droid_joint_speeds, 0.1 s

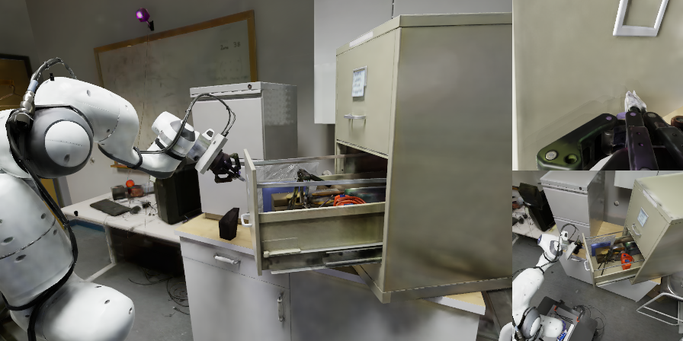R joints 13 -15 0 -125 -52 130 -12, 588 15 334, 58 -49 -66, -53 39 -75, 0. Camera -169 -558 590, 81 54 -23, 55 -83 -5

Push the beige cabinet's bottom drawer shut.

[0.00, 0.00, 0.00, 0.00, 0.00, 0.00, 0.00, 1.00]
